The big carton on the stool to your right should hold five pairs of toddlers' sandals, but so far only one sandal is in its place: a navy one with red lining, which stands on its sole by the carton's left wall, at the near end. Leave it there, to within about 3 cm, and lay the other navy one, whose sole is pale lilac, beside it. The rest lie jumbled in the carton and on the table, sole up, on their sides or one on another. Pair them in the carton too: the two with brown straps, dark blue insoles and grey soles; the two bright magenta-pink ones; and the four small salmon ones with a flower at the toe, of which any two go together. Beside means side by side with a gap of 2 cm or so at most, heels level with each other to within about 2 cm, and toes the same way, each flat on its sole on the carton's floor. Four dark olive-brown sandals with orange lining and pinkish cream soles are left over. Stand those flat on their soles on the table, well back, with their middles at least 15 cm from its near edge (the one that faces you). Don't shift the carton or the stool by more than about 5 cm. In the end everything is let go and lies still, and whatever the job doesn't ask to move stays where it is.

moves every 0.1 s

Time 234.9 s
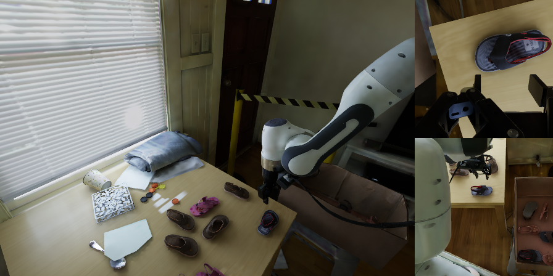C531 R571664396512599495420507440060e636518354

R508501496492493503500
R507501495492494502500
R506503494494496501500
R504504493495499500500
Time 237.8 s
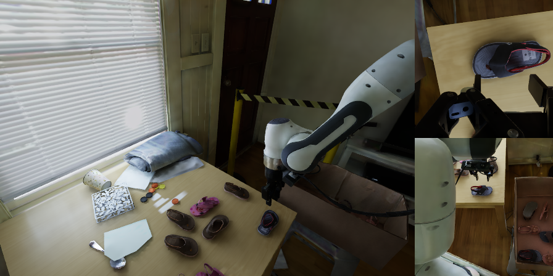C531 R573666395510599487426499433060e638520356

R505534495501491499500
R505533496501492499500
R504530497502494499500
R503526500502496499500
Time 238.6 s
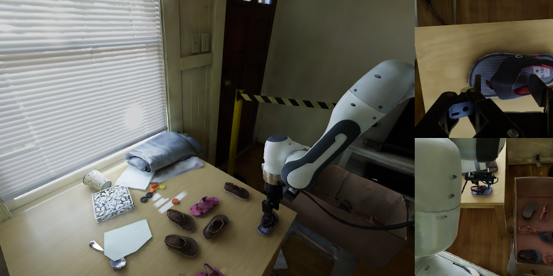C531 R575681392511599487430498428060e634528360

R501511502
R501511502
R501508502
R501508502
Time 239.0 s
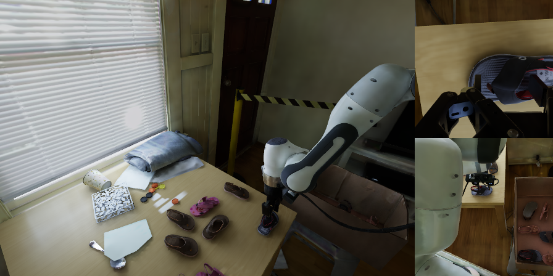C531 R575684392511599487430498428060e633530361

R501508501
R501508501
R500506501
R500504502
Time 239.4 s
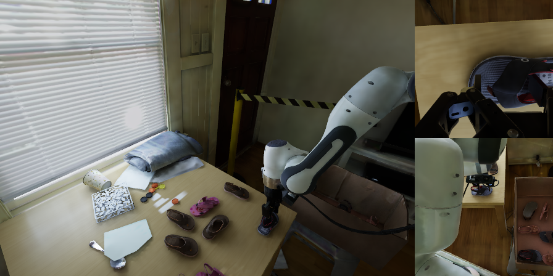C531 R575686392511599487431498428060e632531362

R500502502
R500501502
hold
hold
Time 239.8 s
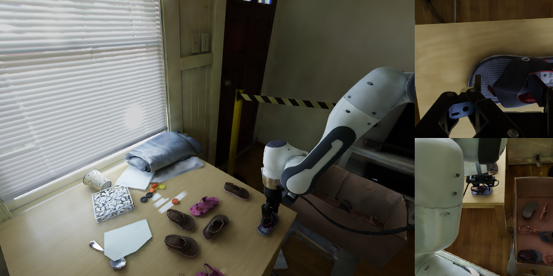C531 R575686392511599488431499428060e632532362

R501500501502500499460
R501500500501500500460
R501500500500500500460
R501500500500500500460
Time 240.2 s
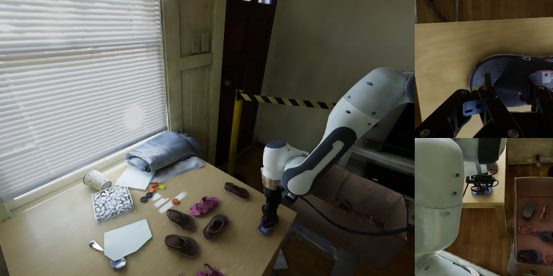C531 R575686392511599489431500428039e632532362

R501500500500500500462
R501500499500500500469
R501500499500500500469
R501500499500500500469
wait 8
R500489500
R500479500
R505464501
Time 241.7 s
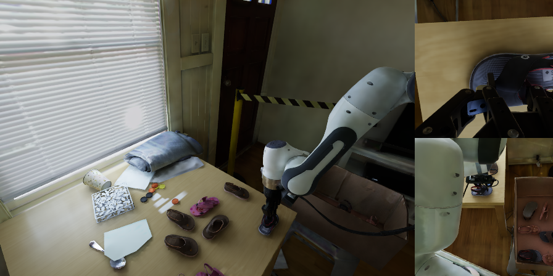C531 R575686393511599490431500428031e633531361

R510449502
R524437501
R539431500497500498490
R554431499496500497490
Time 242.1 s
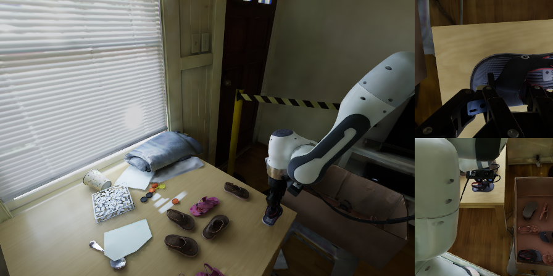C531 R580673396511599491430501428031e639522358

R563434498496500497490
R549450494496500498490
R545460492496500499490
R542468490496499499490
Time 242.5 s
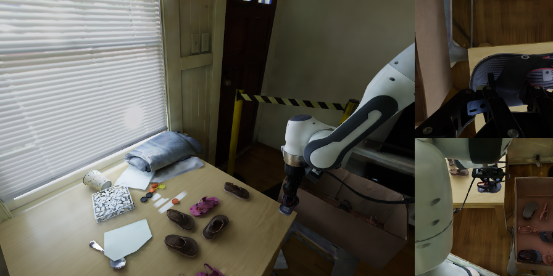C531 R594661398512599490429502429031e648511353

R545471492496499499490
R535475493496499499490
R536476495497499499490
R538477496497500499490
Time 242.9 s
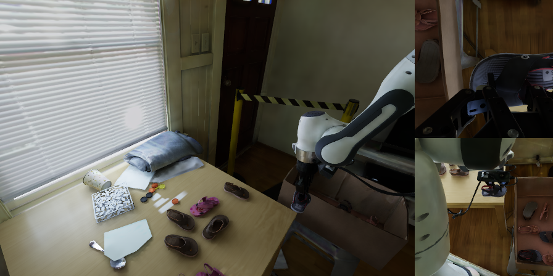C531 R606658398513599489429502430031e654506350

R544477497496500499490
R536479497497500499490
R539480499497499499490
R541481498497499499490
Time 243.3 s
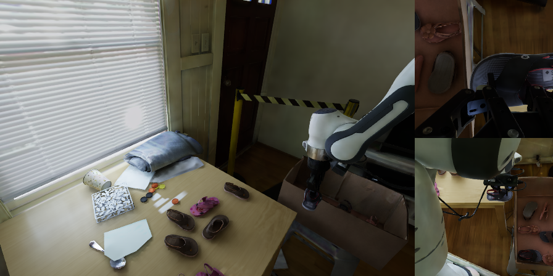C531 R617656399514598488428502430031e658503348

R545482499497499499490
R536483499
R537484499
R539485500498500500490
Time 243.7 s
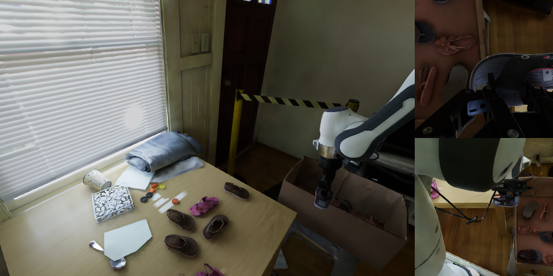C531 R629655400516598487428502430031e662501346

R544485500
R534486501
R535487501498499501490
R537489502
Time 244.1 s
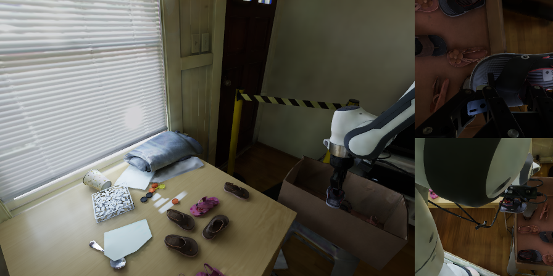C531 R641654401517597485428502431031e665500344

R542490503498499501490
R533490503
R534492504
R536495504500499500490
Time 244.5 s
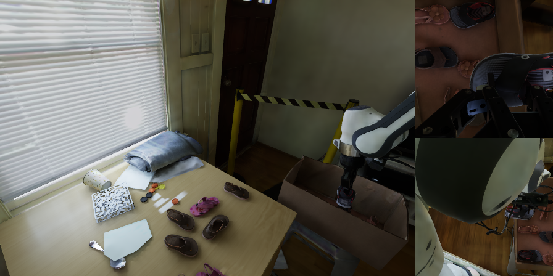C531 R652654401517597483427501432031e668499344

R542497505
R533496505
R534501506500499500490
R535506506
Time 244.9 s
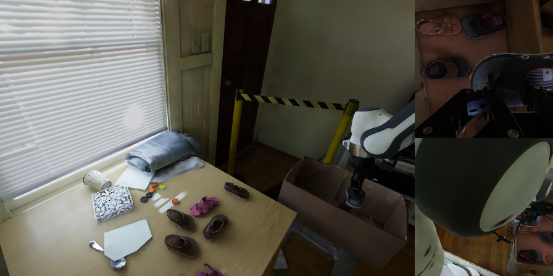C531 R663656402518597483426501433031e671499345

R539512507499498500490
R530512506
R526521507
R522529508499498500490
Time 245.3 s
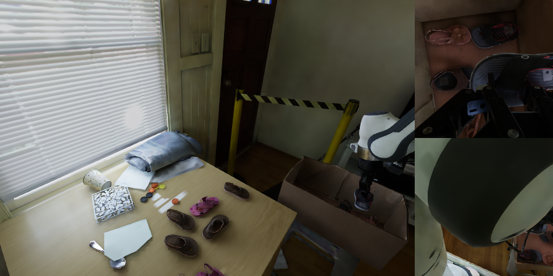C531 R673660402518597482426502433031e673501348

R523536510
R518530510
R512535511499500500490
R507539512
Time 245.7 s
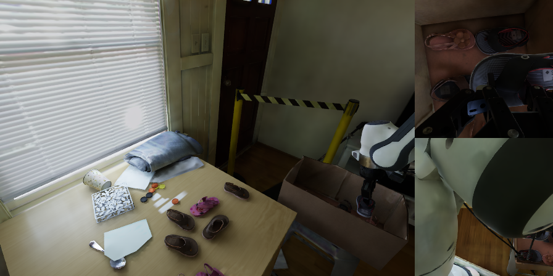C531 R678669402518596481426501433031e674507355

R504545512499500499490
R502536512
R501539512
R500537512
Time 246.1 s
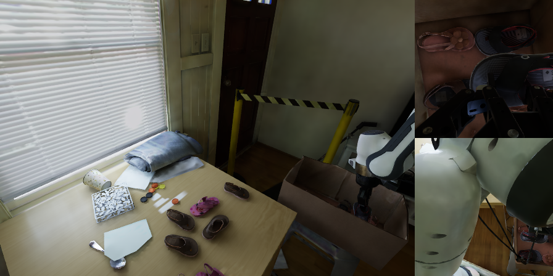C531 R678681402518596480426500433031e674515364

R500536512500500498490
R500530511
R500526511
R500522512
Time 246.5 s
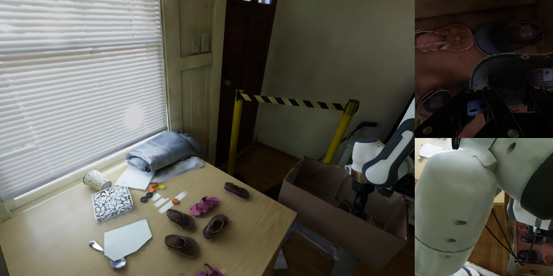C531 R678689402519596479425500433031e673522369

R501519512
R501517511
R501515510
R500511509
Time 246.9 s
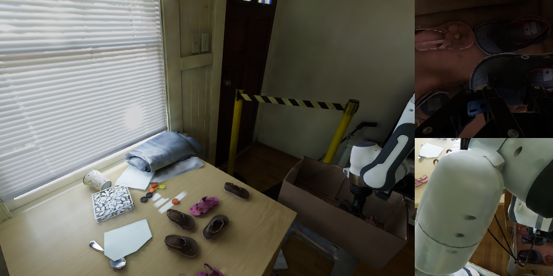C531 R679694402519596479425500433031e672526372

R500510509
R500510509
R500510509500500498490
R500509509
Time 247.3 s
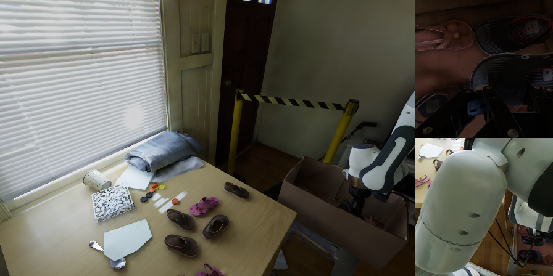C531 R679696402519596479425501434031e672528373

R500507509
R500504509
R500502509
R501501508
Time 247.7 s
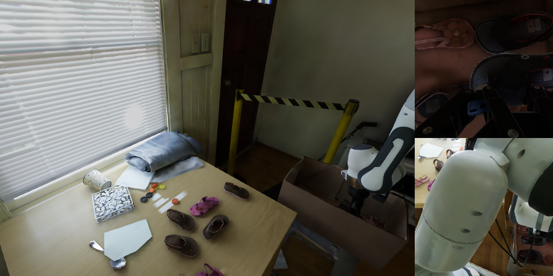C531 R678697403520596480425501434031e671529374

R501501506
R501501503
hold
hold
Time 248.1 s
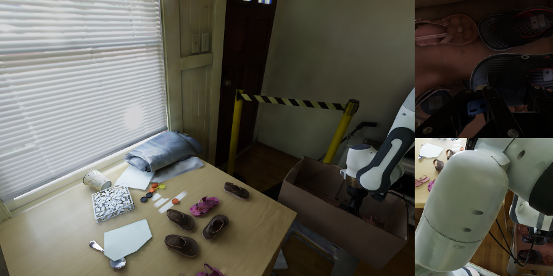C531 R678698405520596480425502433031e671530374

R501499498
R501498499
hold
hold
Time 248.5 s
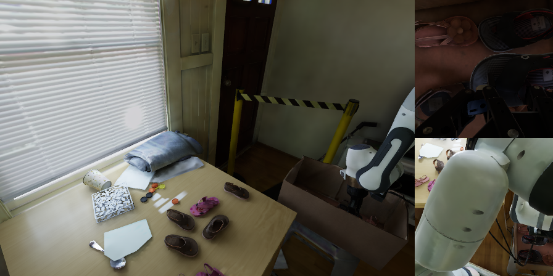C531 R679698405521596479425502433031e671530374

hold
hold
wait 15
R498509496501503501490
R496518493502506502490
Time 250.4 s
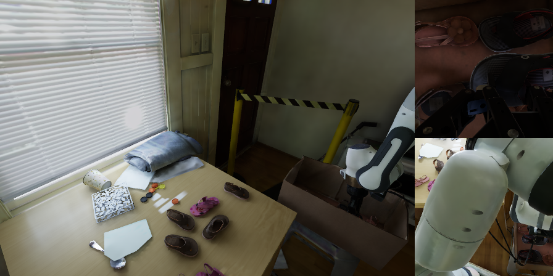C531 R679697404521596479425502434031e671530374

R494527491503508503490
R492536492504510504490
R494533495503508504490
R496533497503506503490
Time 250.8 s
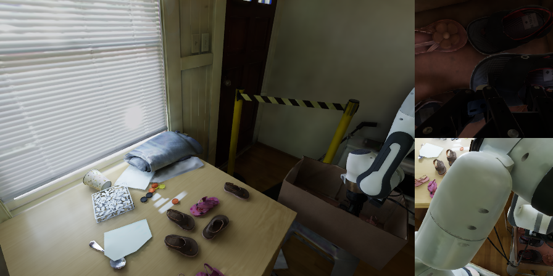C531 R677703401518596479421502439031e671534376

R498532502503504503490
R499527505503502502490
R500528506502502502490
R501527507502502502490
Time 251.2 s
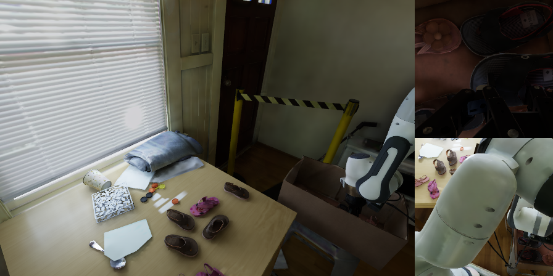C531 R676707400517596478420501440031e671538378

R501527507503502502490
R500525507503502502490
R500524506503501501490
R501523505
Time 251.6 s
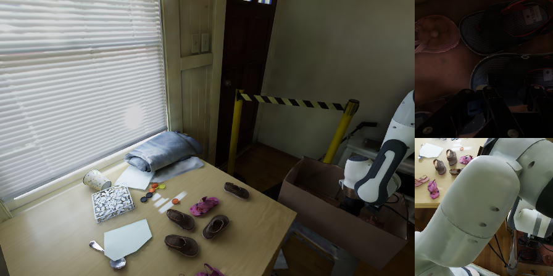C531 R676711400517596479420501441031e671541379

R501523505
R501520505
R501517506
R501515506
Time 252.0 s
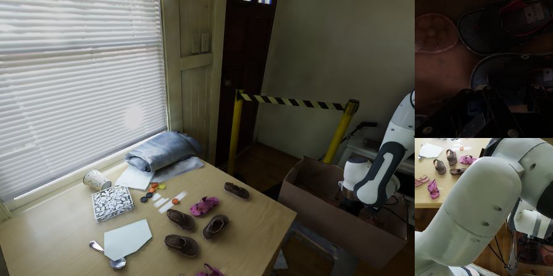C531 R676713400516596479419500441031e671543380

R502513506
R502513505
R502513505
R502512503502501501514
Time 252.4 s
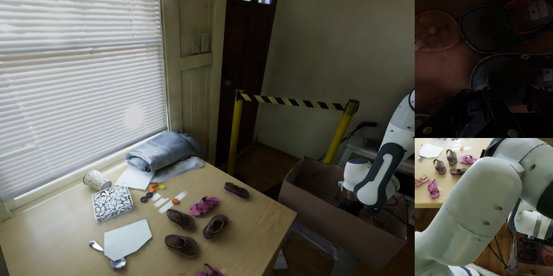C531 R676714401516597480419501441031e671544380

R501509501501501501513
R501504500500501500513
R501500500500501500507
R499498500
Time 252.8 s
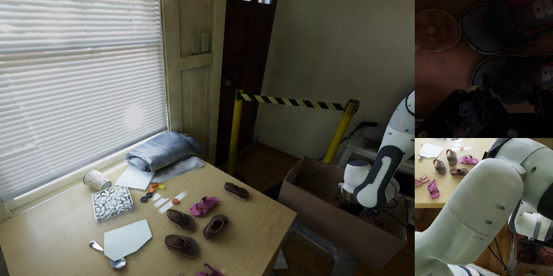C531 R677716401516597480419501441044e671546381

R499497500
R499497499
R499497499
R499497499
R499497499
R499497499
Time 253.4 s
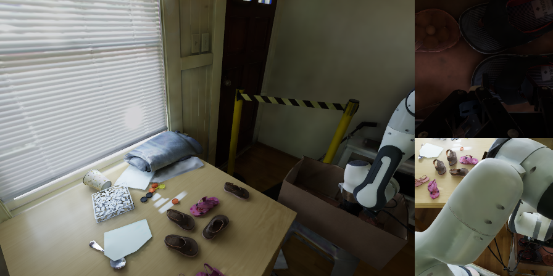C531 R677716401516597480419501442044e671546381

R500497499
R500497499
R500497499
R500497499
R500497499
R500497499
R500498499
R500498499
R500499498
hold
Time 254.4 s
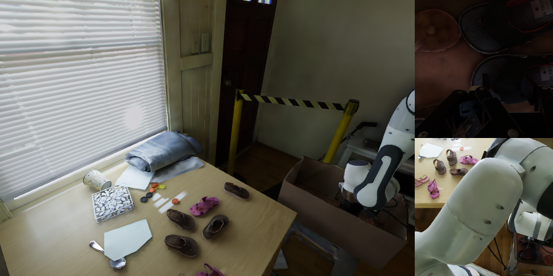C531 R677716401516597481419501442044e671546381

hold
hold
R499490502
R498479503
R495463508
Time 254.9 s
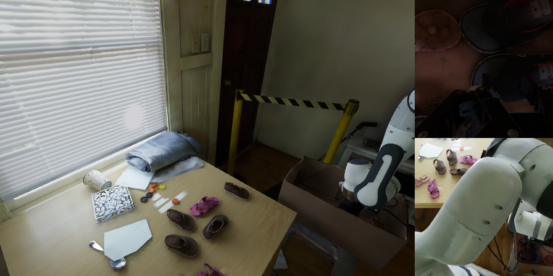C531 R676713402515597481419502442044e671543380

R492451511
R485446523502501502530
R481445534504503504530
R480456539505504505527
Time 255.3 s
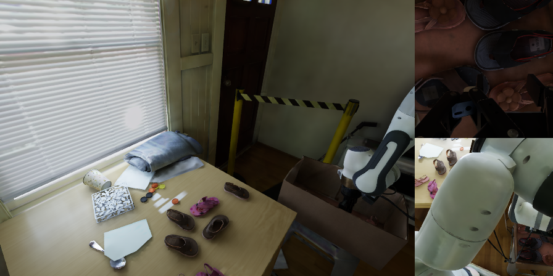C531 R671700410513598486418503443060e672533376

R481469539505504505518
R482480538505504505510
R487491529503503504500
R487501533503503504500
